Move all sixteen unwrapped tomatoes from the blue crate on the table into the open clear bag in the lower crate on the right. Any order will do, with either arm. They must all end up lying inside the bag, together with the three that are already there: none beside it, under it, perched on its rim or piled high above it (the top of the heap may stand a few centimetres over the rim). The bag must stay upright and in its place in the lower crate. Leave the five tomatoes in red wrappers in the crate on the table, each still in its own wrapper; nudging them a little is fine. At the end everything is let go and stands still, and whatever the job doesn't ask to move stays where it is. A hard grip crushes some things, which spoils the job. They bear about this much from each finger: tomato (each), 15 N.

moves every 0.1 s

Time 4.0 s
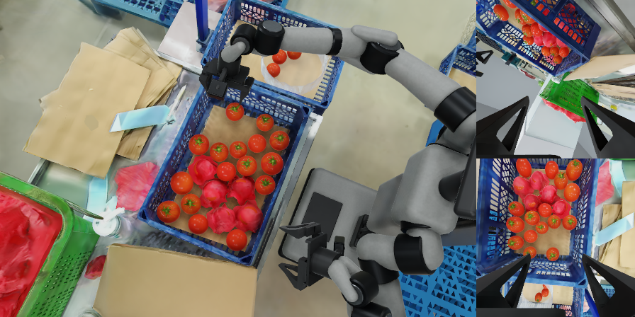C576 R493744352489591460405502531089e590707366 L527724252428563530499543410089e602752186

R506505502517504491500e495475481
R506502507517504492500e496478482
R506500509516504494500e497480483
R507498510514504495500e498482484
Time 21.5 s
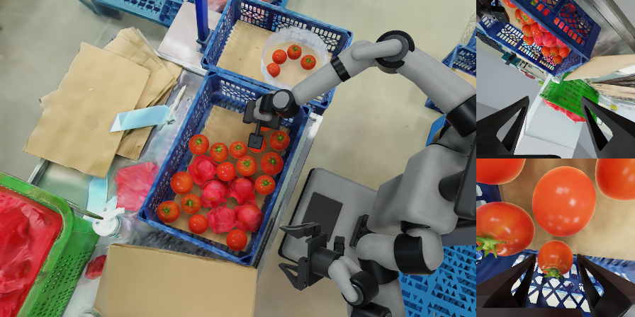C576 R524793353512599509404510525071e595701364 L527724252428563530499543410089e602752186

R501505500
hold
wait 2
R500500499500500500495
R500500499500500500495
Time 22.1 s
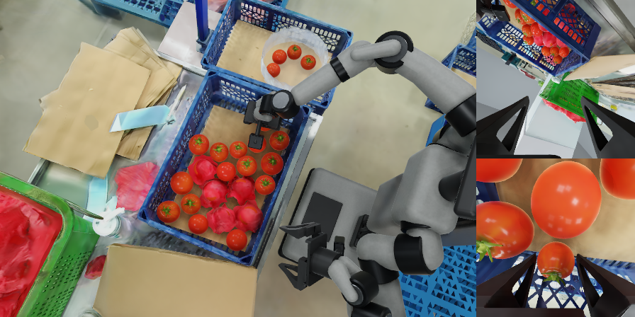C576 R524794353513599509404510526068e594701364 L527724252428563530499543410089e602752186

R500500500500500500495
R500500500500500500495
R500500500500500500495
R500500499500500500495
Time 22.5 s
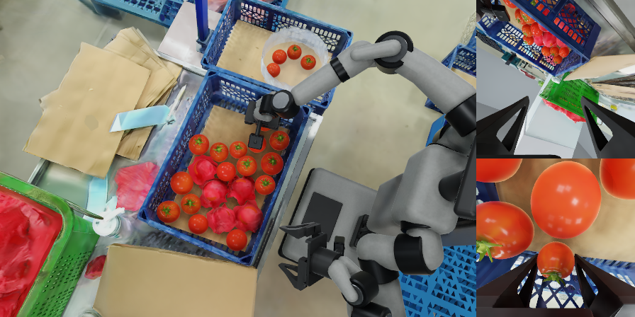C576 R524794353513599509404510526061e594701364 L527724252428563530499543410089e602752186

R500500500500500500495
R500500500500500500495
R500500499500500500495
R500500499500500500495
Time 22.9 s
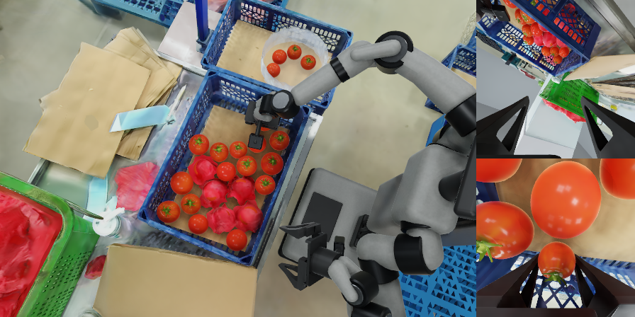C576 R524794353513599509404510526057e594701364 L527724252428563530499543410089e602752186

R500500500500500500495
R499489499500500500508
R498478498
R496457499500502500500
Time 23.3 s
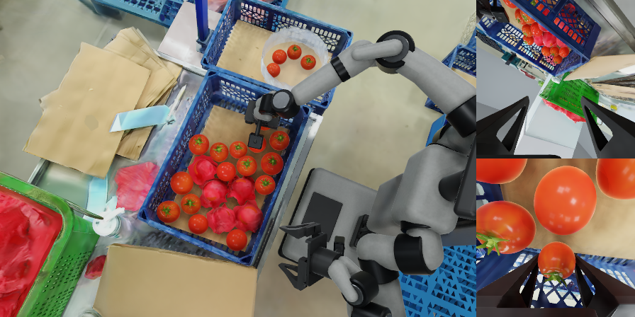C576 R524790353513599509404511526057e595699363 L527724252428563530499543410089e602752186

R493440496501503500500
R493429500502504501500
R495428502502505501500
R500442507502505501500
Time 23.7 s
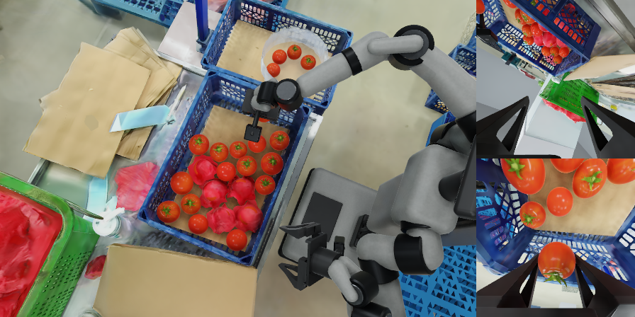C576 R522765352513598511405510530057e599688359 L527724252428563530499543410089e602752186

R502455510502505501500
R503476508501503500500
R502490504
R502497500
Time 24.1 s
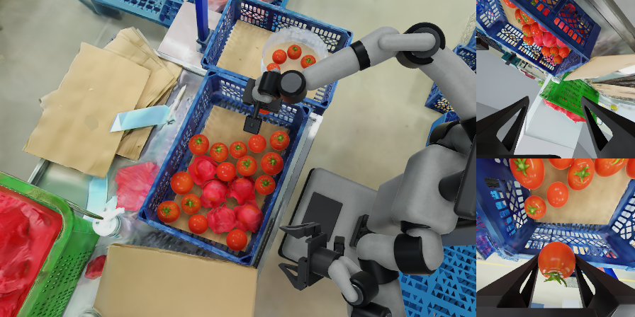C576 R522757354513598512406509533057e601684358 L527724252428563530499543410089e602752186

R502498500
R501498500
R501498500
hold
hold
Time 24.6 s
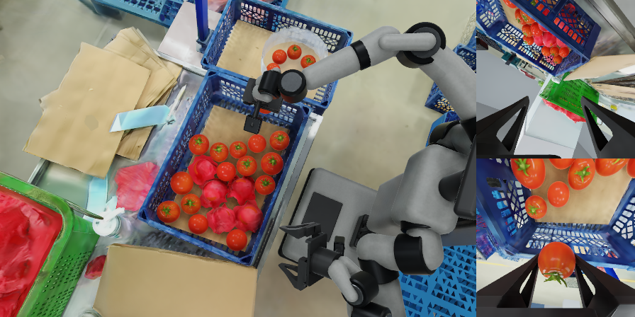C576 R523757354514598512406509533057e602683358 L527724252428563530499543410089e602752186

hold
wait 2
R503492505
R506483510499501501500
R514482526499502503500
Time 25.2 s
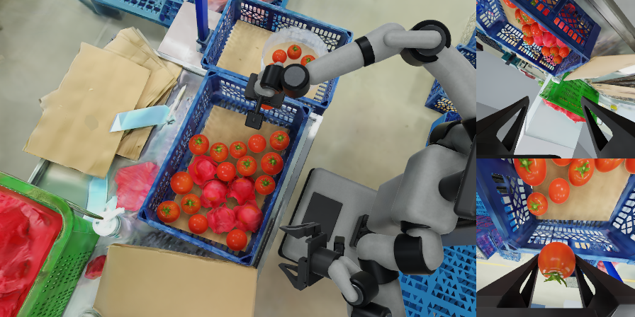C576 R524753357513599511406509534057e605682359 L527724252428563530499543410089e602752186

R521486537500503504500
R529503551499505505500
R532517559499506506500
R533532559498508506500e535507520
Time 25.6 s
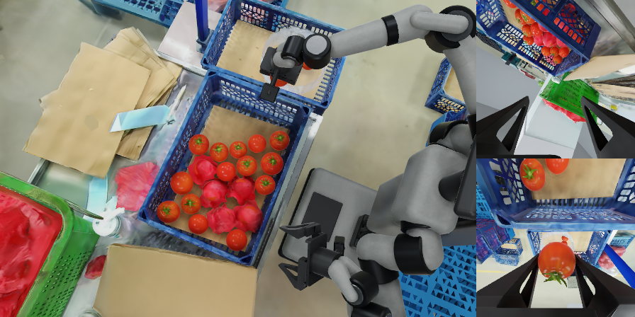C576 R534753376505599509408501540057e618681366 L527724252428563530499543410089e602752186

R530542555497509506500e528513519
R526549549496509505500
R524552546496510505500
R525556544496511503500
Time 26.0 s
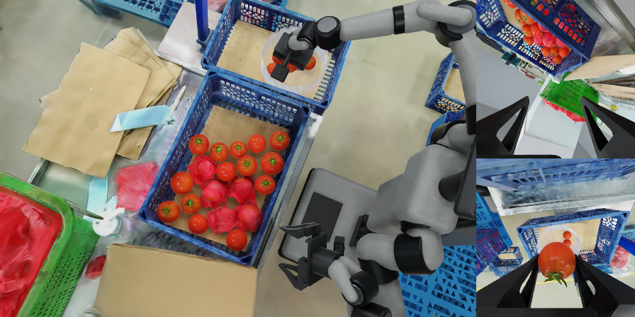C576 R543770395498600504414496551057e626688374 L527724252428563530499543410089e602752186

R527558545496512500500
R526558542496512498500
R526559539495512498500
R524559535496512497500
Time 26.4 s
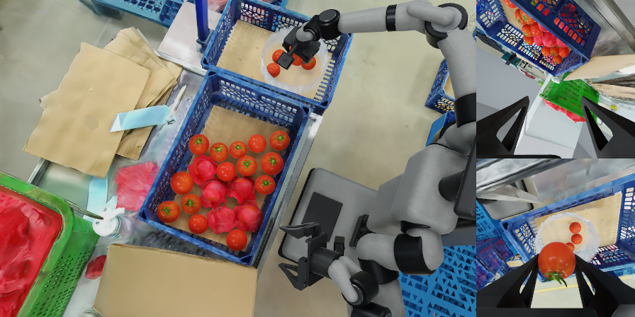C576 R553792412500600498424501565057e624698379 L527724252428563530499543410089e602752186

R525560534497512495500
R524565526497511494500
R519568517496509494500
R514566508497506494500
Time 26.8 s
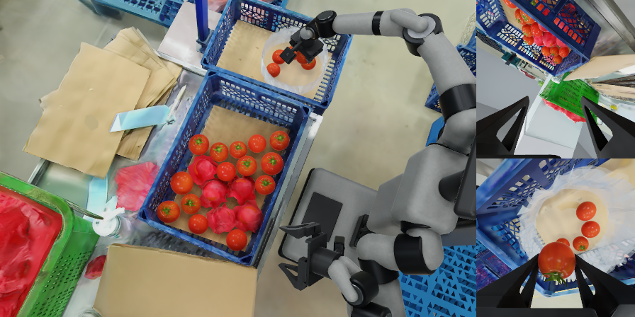C576 R563815424506600494436509577057e618713382 L527724252428563530499543410089e602752186

R512562503498505494500
R507554496498503496500
R504547494499502497500
R504540494
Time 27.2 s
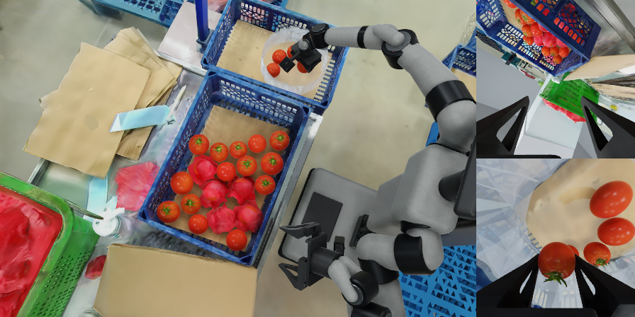C576 R566834424511599491442514580057e611727380 L527724252428563530499543410089e602752186

R502535495
R501530495
R502527495
R501523495
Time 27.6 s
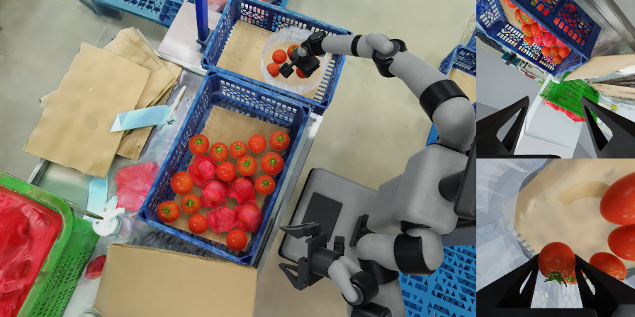C576 R567844424511599491442514580057e607734378 L527724252428563530499543410089e602752186

R501520496
R500513497
R499506497
R499503498
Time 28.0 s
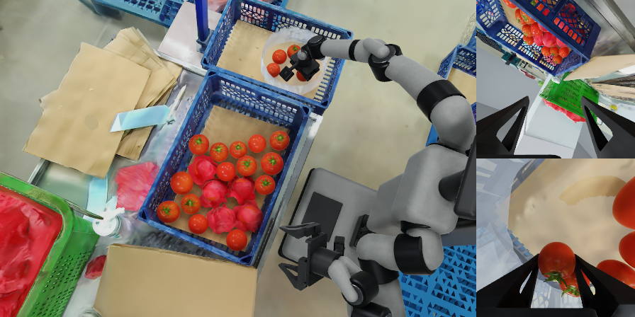C576 R567848423512599491442515580057e606738377 L527724252428563530499543410089e602752186

R499502499
R500502500
R500502500
R500502499
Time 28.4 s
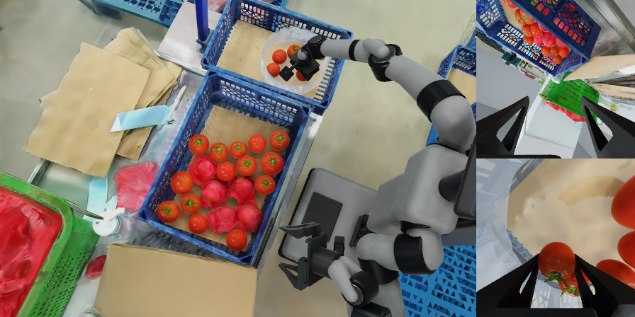C576 R567848423511599491441514580057e606738377 L527724252428563530499543410089e602752186

R500502499
hold
hold
hold
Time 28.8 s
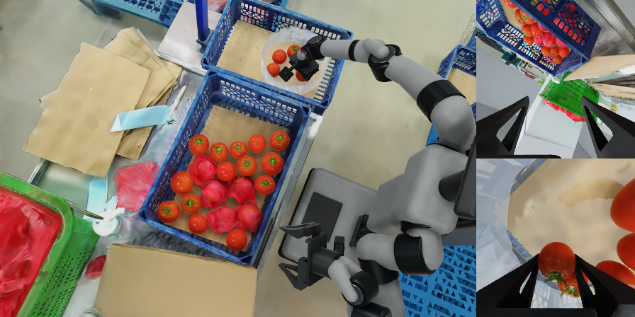C576 R567848423511599491441514580057e606738377 L527724252428563530499543410089e602752186

hold
hold
R500499500500501500516
R500498500500501500516
R499489501500501500511
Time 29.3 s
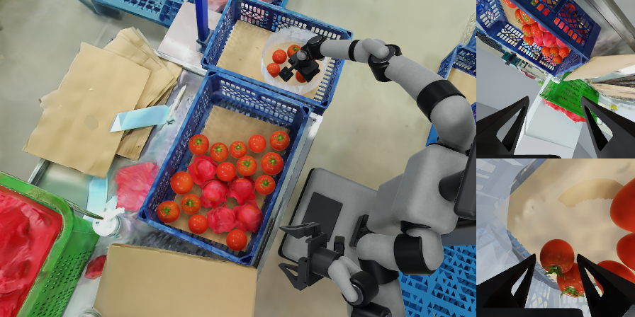C576 R567848423511599491441514579071e606736377 L527724252428563530499543410089e602752186

R499481502
R496461506
R497447509
R495434510501500500500
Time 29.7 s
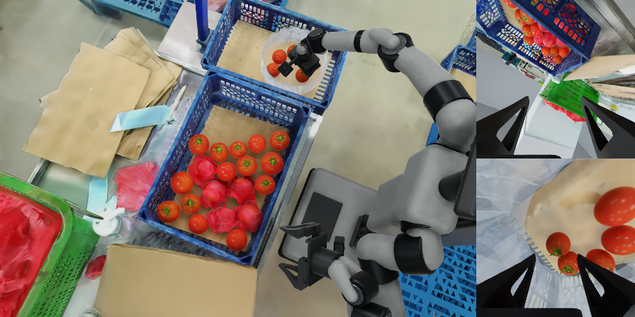C576 R565833423511599492440514579072e610726380 L527724252428563530499543410089e602752186

R494428510501498501500
R493426508501496502500
R493427506501495503500
R493429502501494503500
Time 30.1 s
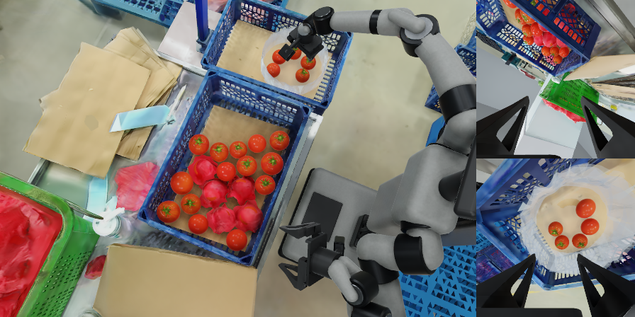C576 R561806425509599494434511575072e618709381 L527724252428563530499543410089e602752186

R491429498500493503500
R487431490500492502500
R485433484501492502500
R481441471501492502500
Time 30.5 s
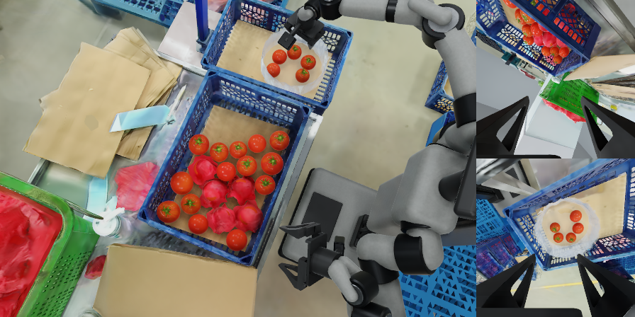C576 R555780419506600495426508566072e623696378 L527724252428563530499543410089e602752186

R479447462500492501500
R477458453499493500500
R475466448499494500500
R472475439498493499500
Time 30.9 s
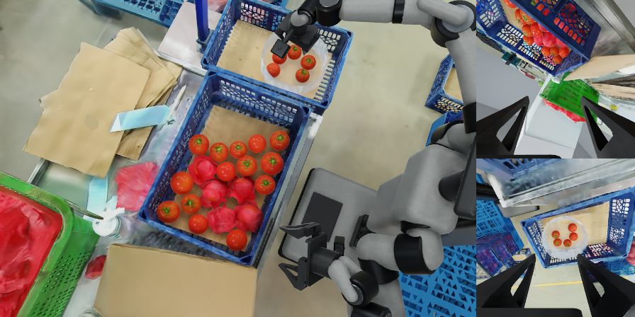C576 R545764402505600496420506559072e624687373 L527724252428563530499543410089e602752186

R472479437498493497500
R471480438498495497500
R469480437497496497500
R467482436497497497500
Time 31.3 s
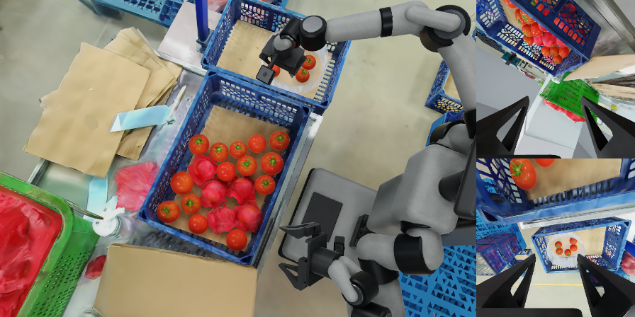C576 R533756378509599494416511554072e615684367 L527724252428563530499543410089e602752186

R467487436497497496500
R469500436496498496500
R470511436496499496500
R474527440496500496500
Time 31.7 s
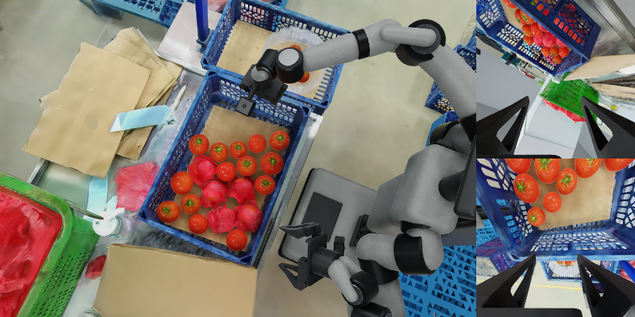C576 R520756355512599491416515551072e600686359 L527724252428563530499543410089e602752186

R477540443496500495500
R485546455497500496500
R491547464
R498538480
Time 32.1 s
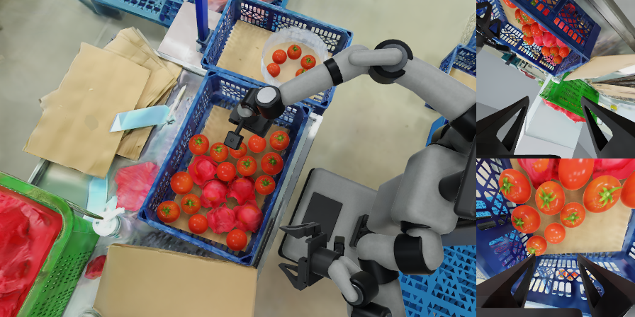C576 R514773338516598488416520550072e588695354 L527724252428563530499543410089e602752186

R502529491
R502514498
R502505499
hold
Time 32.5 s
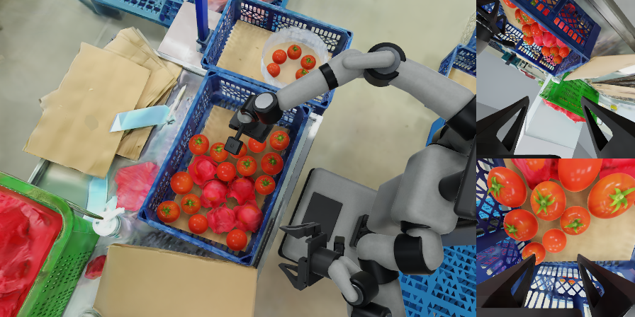C576 R515778337516598488416520550072e587699354 L527724252428563530499543410089e602752186

hold
hold
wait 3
R503509499
R504517497500499501500
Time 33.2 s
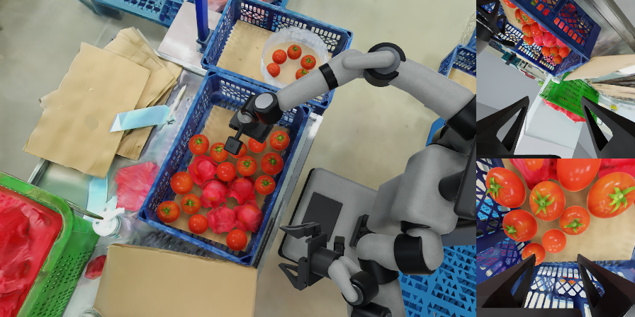C576 R514780337515598488416519551072e587699355 L527724252428563530499543410089e602752186

R506523495
R508525496501499501500
R507523499
R506521499
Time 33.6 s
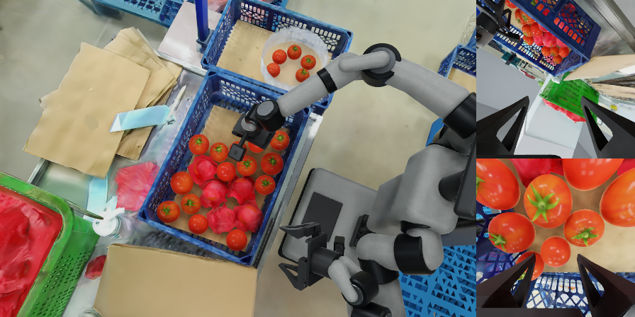C576 R516788335513598489415517550072e586703357 L527724252428563530499543410089e602752186

R504519500
R505519499
R503512499
R502506499
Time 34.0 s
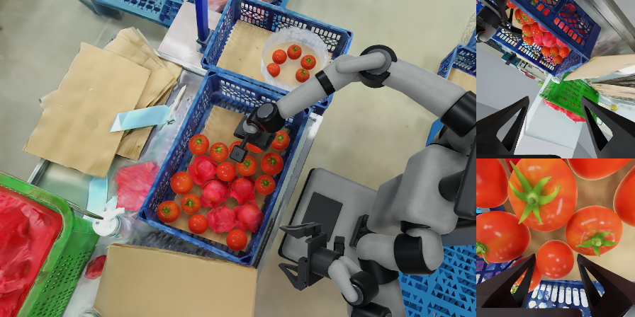C576 R518793335514598489415518550072e586706357 L527724252428563530499543410089e602752186

hold
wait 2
R500500500500499500495
R500500500500499500495
R501501500500500499495
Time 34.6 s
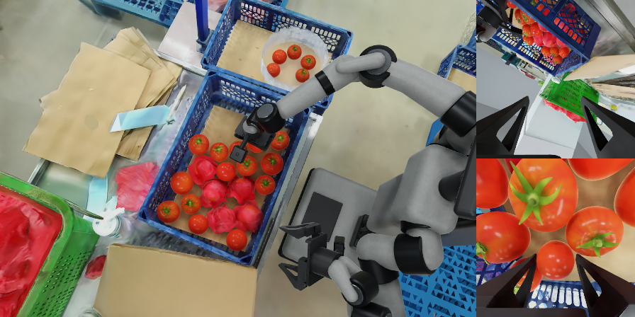C576 R518793335514598489415518550067e586707357 L527724252428563530499543410089e602752186

R501501500500500499495
R501500499500500500495
R501500500500500500495
R500500501500500500495
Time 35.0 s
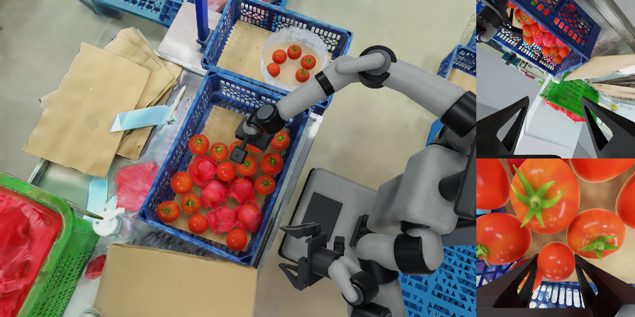C576 R518794334514598489415518550060e586707357 L527724252428563530499543410089e602752186

R500500500500500500495
R500500501500500500495
R500500501500500500495
R500500500500500500495
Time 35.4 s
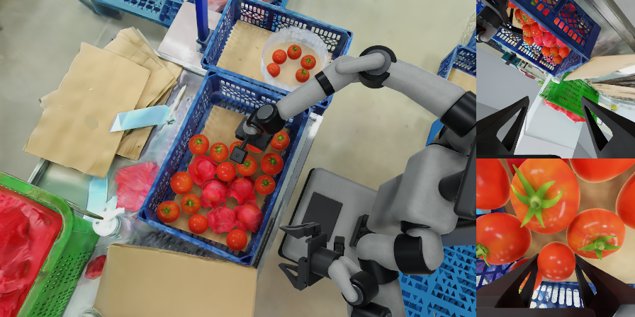C576 R518794334514598489415518550059e586706357 L527724252428563530499543410089e602752186

R499489501500500500508
R498477502
R495455505
R492439507499501501500
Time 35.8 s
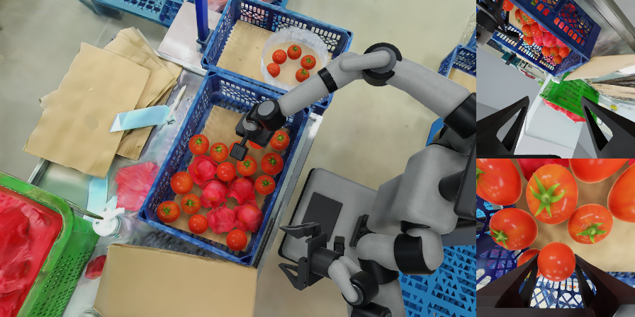C576 R518784336516598489416520550059e588701357 L527724252428563530499543410089e602752186

R493428512497502502500
R496428516496502503500
R502444523497503502500
R505459523498503502500
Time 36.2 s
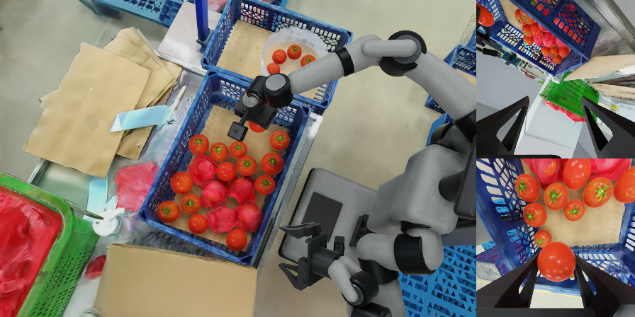C576 R518760342514598485416520551059e594689356 L527724252428563530499543410089e602752186

R504479513
R501492504
R499497498
R499497496
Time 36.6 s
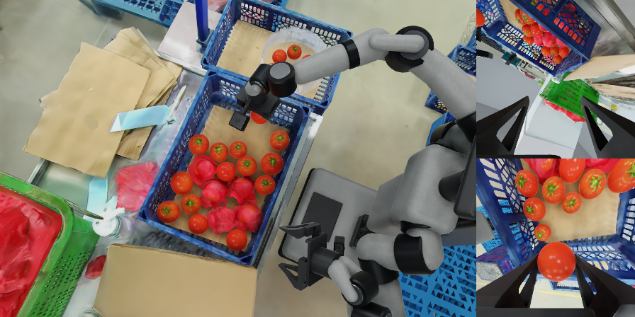C576 R519758346513598484418520553059e597687358 L527724252428563530499543410089e602752186

R499497496
R499498497
R499498497
R499498498
R499498499
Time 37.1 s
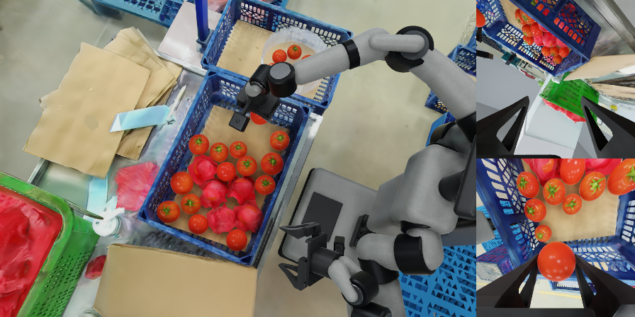C576 R518757345513598483417520553059e597687358 L527724252428563530499543410089e602752186

hold
hold
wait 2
R503493507
R507487514
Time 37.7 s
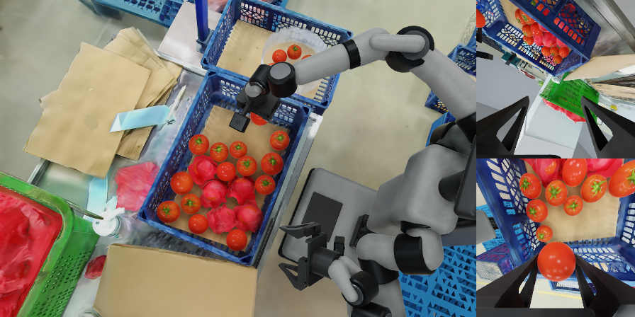C576 R519756345513598483417521551059e598687358 L527724252428563530499543410089e602752186

R515481533500503501500
R522480549500507502500
R529492562500511503500
R533504566500513503500
